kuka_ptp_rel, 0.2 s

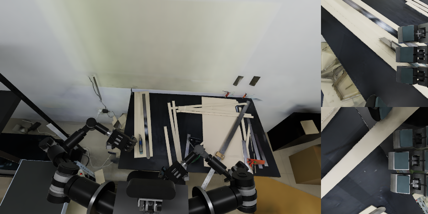R joints 124 -55 -137 -81 115 85 -117, 170 -113 13, 46 13 -88, 18 -98 -5, 22, tips -112 -67 130, -100 -100 126, -72 -113 125, -49 -131 118. L joints -112 -27 -58 87 -130 -82 -57, 359 258 86, 49 7 -87, 16 -99 2, 43, tips -110 65 132, -108 113 133, -85 132 132, -62 152 125. Camera -87 -24 1340, 54 1 -84, 5 -100 2

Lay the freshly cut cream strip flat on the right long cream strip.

R: PTP_REL {A1 0.57, A2 0.08, A3 0.29, A4 0.03, A5 0.30, A6 0.29, A7 0.65}
R: GRIP(21.7)
L: GRIP(41.9)
